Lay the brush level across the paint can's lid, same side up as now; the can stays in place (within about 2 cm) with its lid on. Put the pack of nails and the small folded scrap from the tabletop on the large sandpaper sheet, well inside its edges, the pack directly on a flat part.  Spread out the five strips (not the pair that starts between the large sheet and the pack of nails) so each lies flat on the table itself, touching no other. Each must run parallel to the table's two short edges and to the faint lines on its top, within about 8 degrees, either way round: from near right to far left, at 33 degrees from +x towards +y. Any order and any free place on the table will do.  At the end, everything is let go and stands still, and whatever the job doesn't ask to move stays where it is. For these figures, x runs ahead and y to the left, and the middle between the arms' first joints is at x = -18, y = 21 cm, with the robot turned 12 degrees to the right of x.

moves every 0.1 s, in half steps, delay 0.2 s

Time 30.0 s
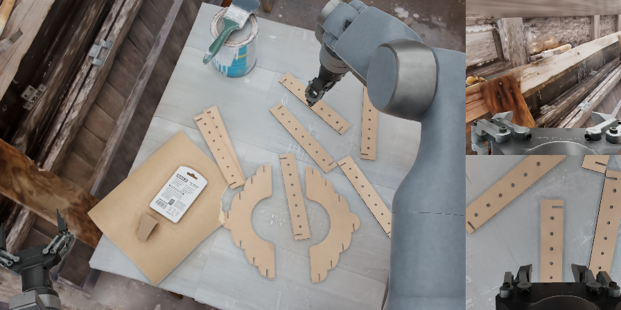C568 R548799405494600506430500429054e561660338 L401772330471528591596503529104e458763177

R495522505
R495516503
R495506503502500502469
R494504499500500502469
R497506493498500502477
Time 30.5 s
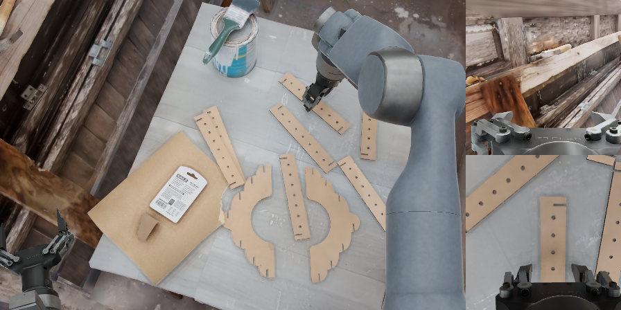C568 R548806406494600506429501429050e560666339 L401772330471528591596503529104e458763177

R498506491498500502490
R498506491498500500490
R498506491498500500490
R498492491
R498478491
R500454498
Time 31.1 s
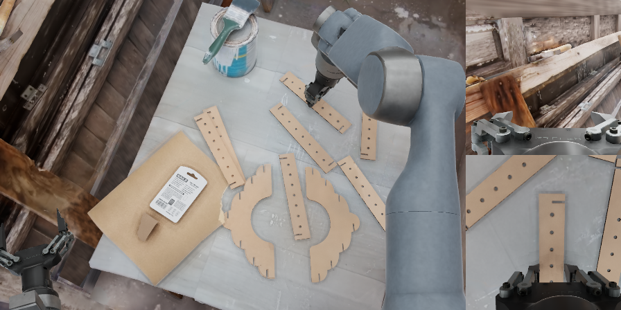C568 R548805407494600506429500429033e560666339 L401772330471528591596503529104e458763177

R501436504
R501456504
R500484502
hold
hold
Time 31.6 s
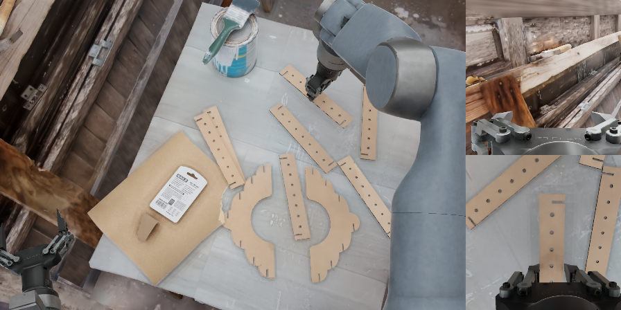C568 R547796406494600506430500429033e561659338 L401772330471528591596503529104e458763177

hold
R495504513500474500490
R488508528502448500490
R485516536502442500490
R490520533502442500490
R495530524502466500490e498552508
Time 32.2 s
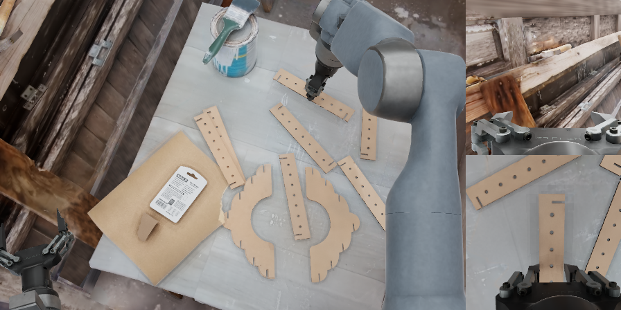C568 R545798408492600504449499414033e558663339 L401772330471528591596503529104e458763177

R497534518502490498490e507546505
R494526509
R495516505
R497506506502500502514
R495502503500500502513
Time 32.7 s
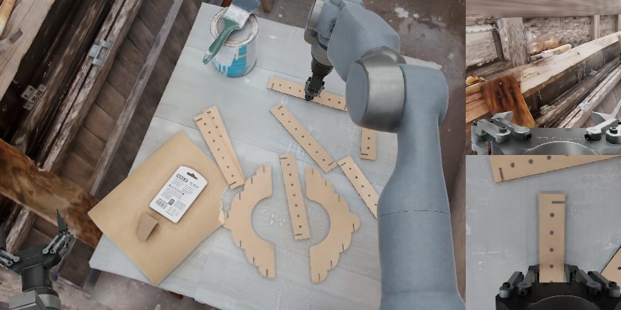C568 R545805412492600502468500405033e557673340 L401772330471528591596503529104e458763177

R496502501500500500510
hold
hold
hold
hold
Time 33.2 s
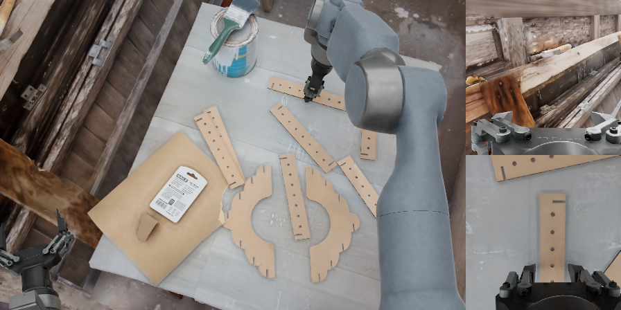C568 R545806413492600503468500405045e557673340 L401772330471528591596503529104e458763177

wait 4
R498482498
R498464498
R518450493502520502500
R538448483502538502500
R551464469499550504506
R548478464501556504506
R546490462501558504507
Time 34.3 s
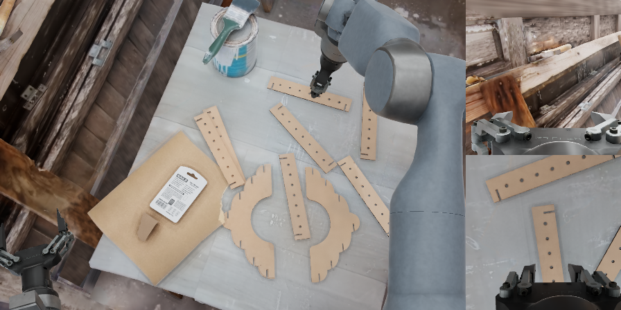C568 R548797411492600505456501410045e562664339 L401772330471528591596503529104e458763177

R537492465501558504500
R539492467501558504500
R539492467501558504500
R541492469504558503500
R541492469504556503500e537474477
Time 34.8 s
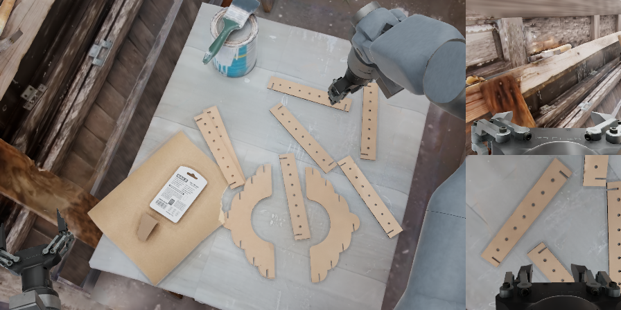C568 R562794403494599512412501452053e580654333 L401772330471528591596503529104e458763177

R545492466504556503500e537478477
R556494466502556500500
R545496468502544500500
R538494475502532500500
R519494485502516502500e534500482
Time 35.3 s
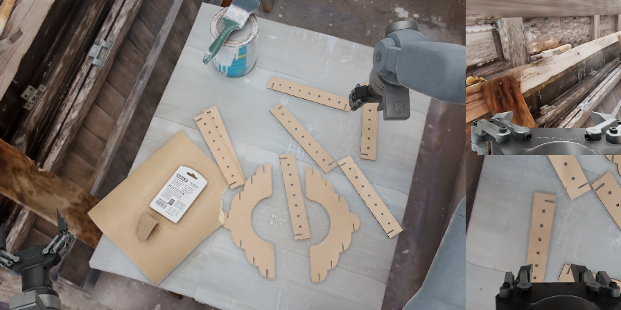C568 R575793395501599516400500502053e591649327 L401772330471528591596503529104e458763177

R507496497e522506490
R495498503
R495496505
R499498504
R499498504
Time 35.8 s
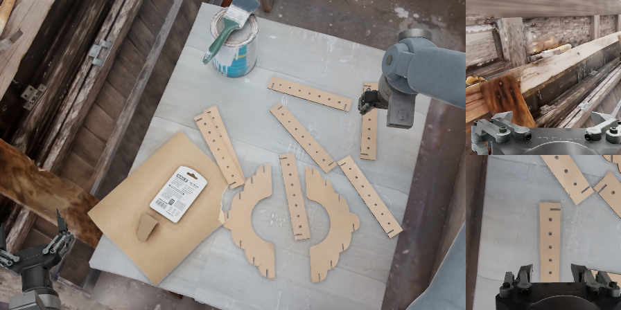C568 R579792392502599517401499513053e596649324 L401772330471528591596503529104e458763177

R499498504
R499498504
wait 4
R501518504
R502538509
R505550505
R505550507
R503542507
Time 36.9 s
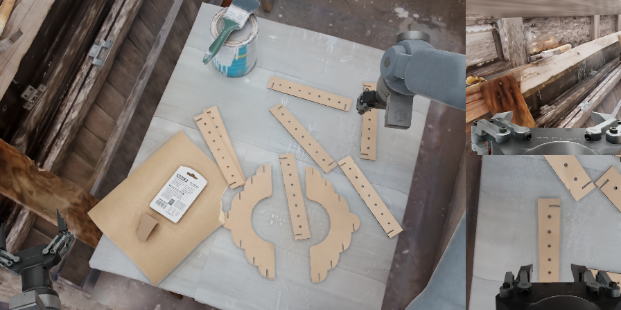C568 R578797394501598517401499513053e594652326 L401772330471528591596503529104e458763177

R503536505
R501526504
R500520502
R500510502500500498470
R498504498498498500470
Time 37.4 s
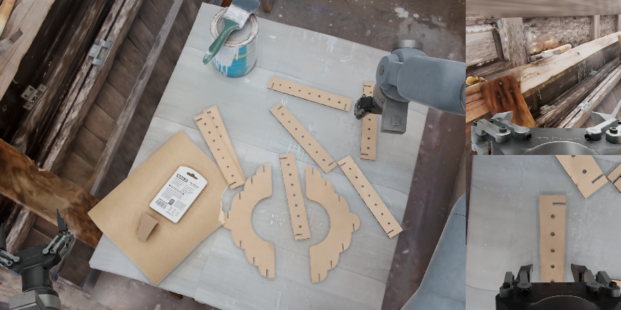C568 R579805395502598517401499513053e591658330 L401772330471528591596503529104e458763177

R497506493498500500478
R500506492498500500490
R500506492498500500490e509506498
R500506492498500500490e509506498
R500492492
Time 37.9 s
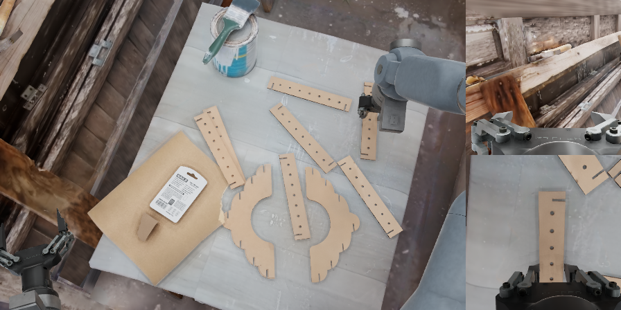C568 R579806396502598518401500512033e591659330 L401772330471528591596503529104e458763177

R500478492
R500454498
R500440500
R500462500
R500490498
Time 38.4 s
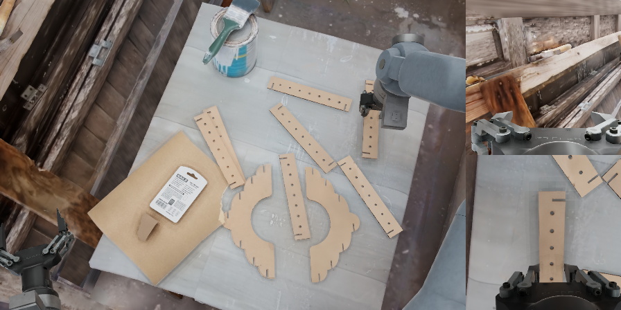C568 R579799395503599517401500513033e593656328 L401772330471528591596503529104e458763177

R503502494
R503500496
hold
hold
hold
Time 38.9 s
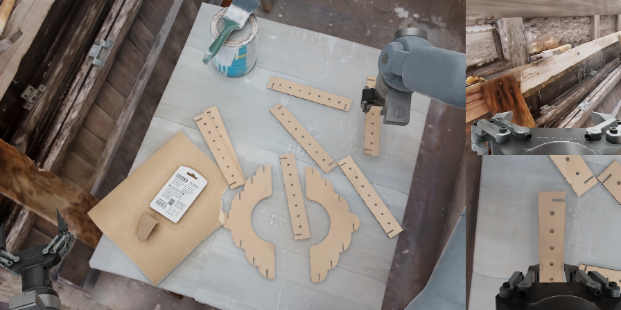C568 R579796395502599517401500512033e595653327 L401772330471528591596503529104e458763177

hold
R503502517500474502490
R506504534500448502490
R512504541502442498490
R509502538502442498490
R506502532500442500490
R512502533500442500490
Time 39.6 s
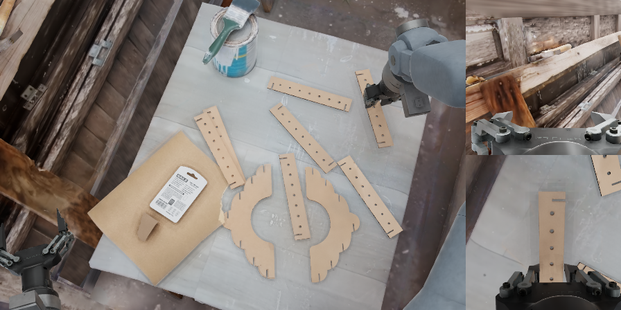C568 R579797401495598517403500475033e593656328 L401772330471528591596503529104e458763177

R512504533500440500490
R512504535502440498490
R512506535502442498490
R510506534502442498490
R513512537502440498490
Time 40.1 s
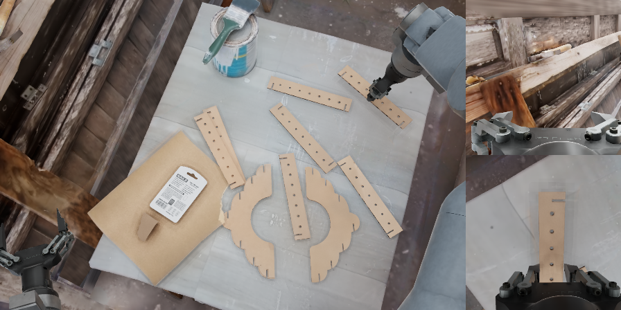C568 R580798407487598512428499431033e587661332 L401772330471528591596503529104e458763177

R513518539500440498490
R512526533501466496490
R508530530503492496490
R501526515e502542500
R499520506e505526497
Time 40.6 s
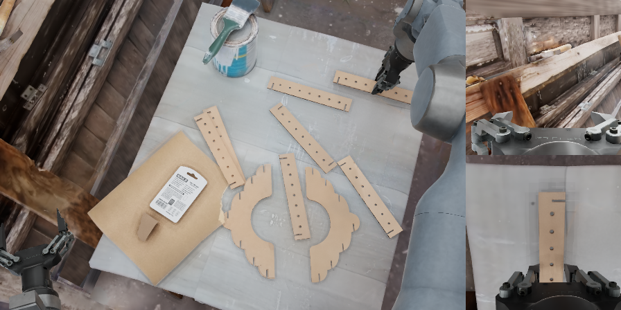C568 R582802415484599505468500405033e579678337 L401772330471528591596503529104e458763177

R497508504502500502514
R498502500500500502513
R498502500500500502510
hold
hold
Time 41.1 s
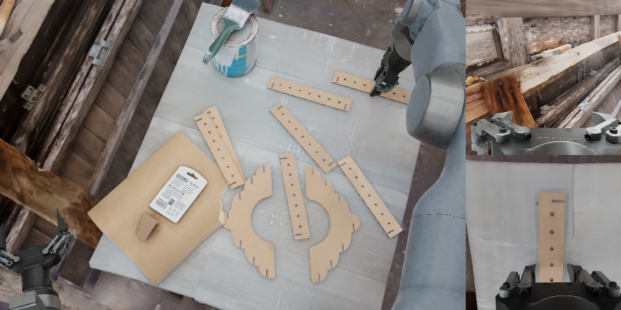C568 R583805416484599505468500405043e579684337 L401772330471528591596503529104e458763177

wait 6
R500482498
R500464498
R484450489500506498500
R465450473501512496500
R433464446498522498507
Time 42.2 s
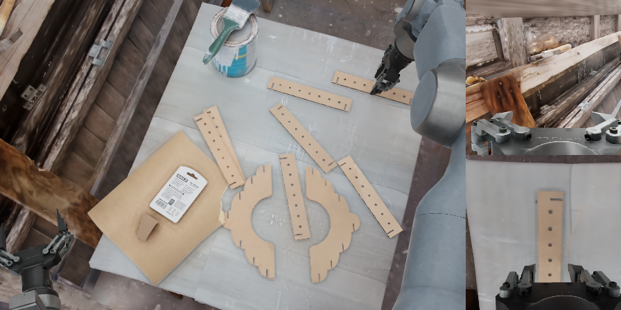C568 R582801416484598506467500405044e580679337 L401772330471528591596503529104e458763177

R418478429496530497507
R401488411492534498507
R398490409493538497500
R397492413494536497500
R402492418494532497500
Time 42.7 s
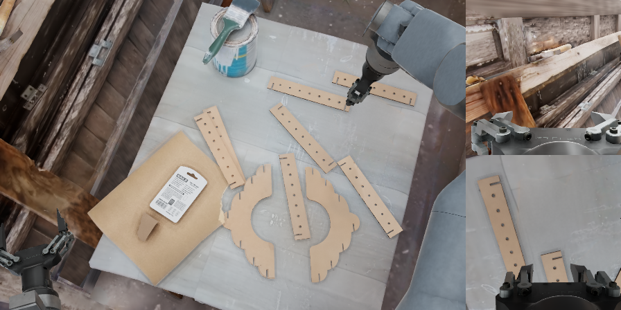C568 R565794403490599509443501418052e582657333 L401772330471528591596503529104e458763177

R420492429494526497500
R430492442496520499500
R449494458496514499500e463474501
R460494464496508499500e453472501
R486494487
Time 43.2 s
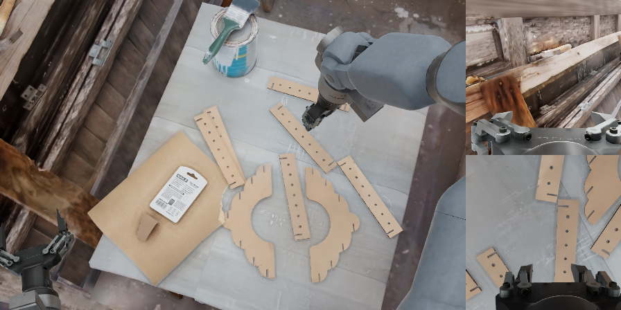C568 R546793387494599508423500436053e581649331 L401772330471528591596503529104e458763177

R501498496
R506498501
R504498501
R504498503
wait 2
R499518504
R497538504502498498500
R498552502
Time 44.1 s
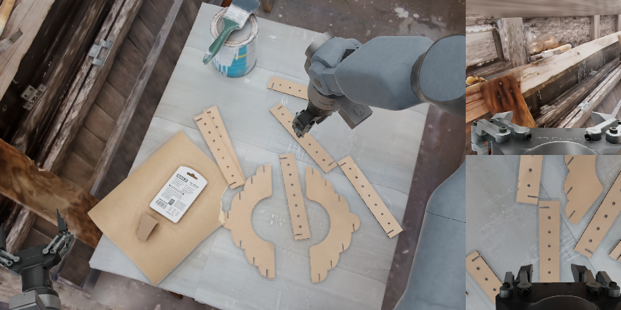C568 R541792383494600506421499439053e575646331 L401772330471528591596503529104e458763177

R496550501e464530517
R497542504e464524515
R502536502
R502526500
R498518500
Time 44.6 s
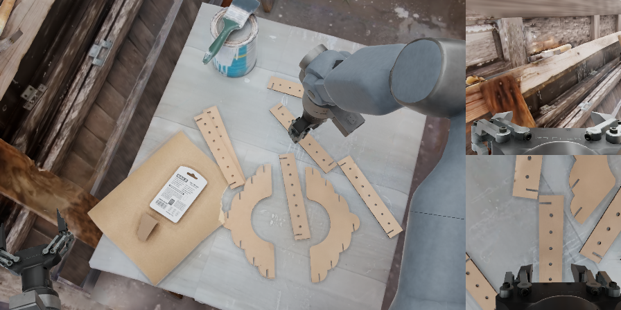C568 R540803384495600507422501438053e569652335 L401772330471528591596503529104e458763177

R496510501500500502470
R496504499500500502470
R499500494498500500478e491502502
R499500494498500500490
R499502494498498500490
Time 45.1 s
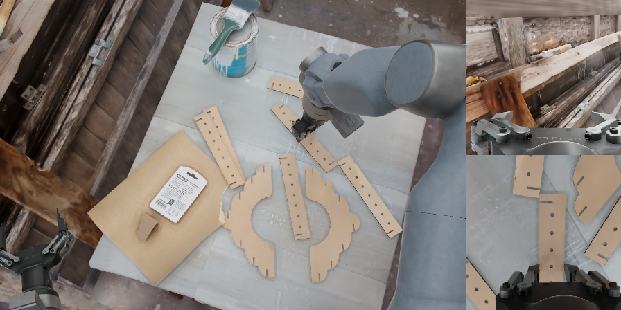C568 R540805385495600508422501438034e568655336 L401772330471528591596503529104e458763177

R501502496500500500490
R500488498
R500474498
R500452500
R500442498
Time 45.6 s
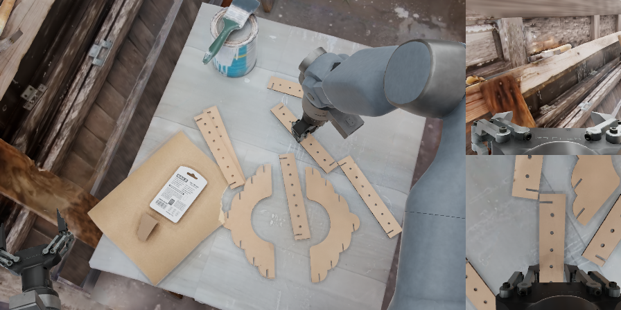C568 R540804384495600507422501438033e567653335 L401772330471528591596503529104e458763177

R498462498
R499490496e493488497
R503504493e490498500
hold
hold
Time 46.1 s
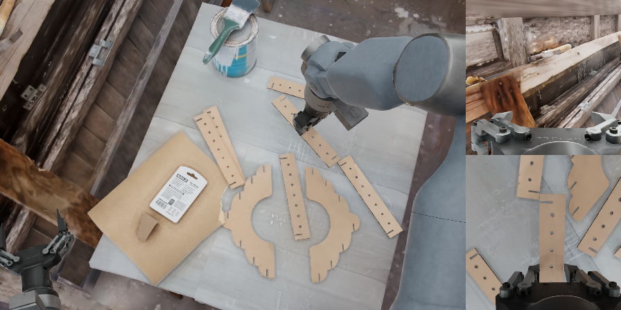C568 R540796384495600508422501438033e569647333 L401772330471528591596503529104e458763177

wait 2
R522502500498488502490
R547504501500474500490
R574506506502462498490
R573504502500452500490
R579508503500452500490
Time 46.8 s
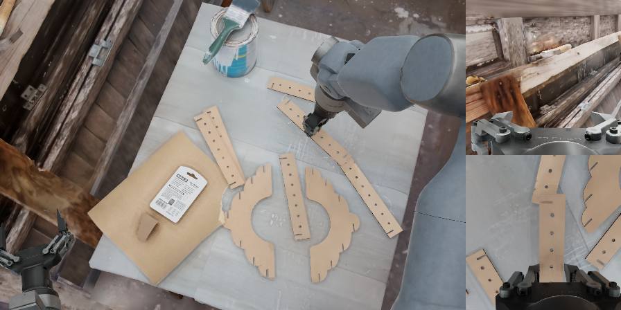C568 R546796384494600506432500427033e571647332 L401772330471528591596503529104e458763177

R577508505500454500490e552518494
R567516503500466498490e556526495
R550524506500476500490
R526530503500486500490
R522532504e522532504
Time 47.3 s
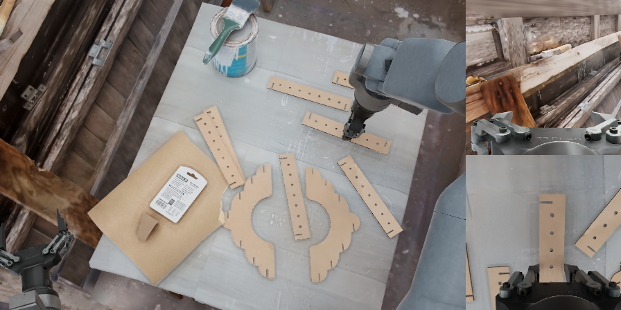C568 R564799384492600503466500406033e581650331 L401772330471528591596503529104e458763177

R510526500e526528501
R504518503
R499508504500500500514
R502504502500500500513
R500500502500500500510
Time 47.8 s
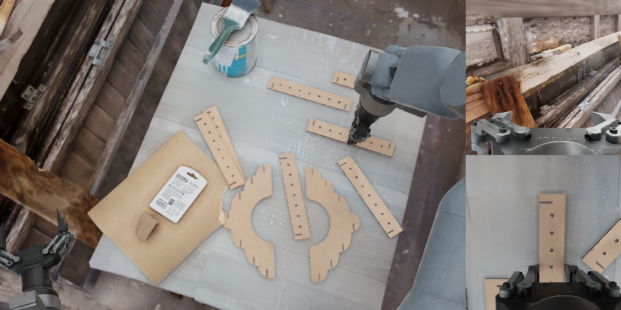C568 R567805384492600503469500405034e584656332 L401772330471528591596503529104e458763177

hold
hold
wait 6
R500484500
R500466498
R506454481500512498500
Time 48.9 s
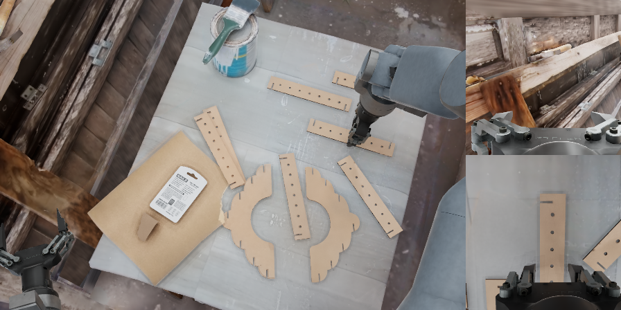C568 R567805384492600502469500405045e585655331 L401772330471528591596503529104e458763177

R510452459499522496500e552460463
R511464431495538493508e563468457
R508474416493550493508
R507482403491552492507
R512488407489552492500
